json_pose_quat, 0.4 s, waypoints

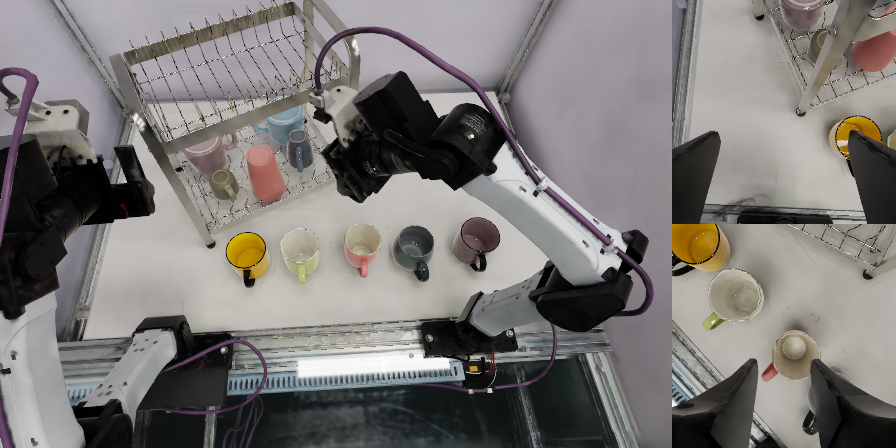R 214 -48 326, 45 53 -71, 76 -65 0, 38. L 188 314 367, 85 4 -52, 4 -100 0, 90. Camera -155 -4 857, 47 -3 -88, -6 -100 0
{"right": {"position": [0.214, -0.048, 0.326], "rotation": [0.158, -0.839, -0.390, -0.344], "gripper": 0.038}, "left": {"position": [0.188, 0.314, 0.367], "rotation": [0.012, -0.872, -0.017, -0.489], "gripper": 0.090}}

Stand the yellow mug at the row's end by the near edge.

{"right": {"position": [0.212, -0.050, 0.329], "rotation": [0.159, -0.838, -0.391, -0.346]}, "left": {"rotation": [0.012, -0.872, -0.016, -0.489], "gripper": 0.091}}
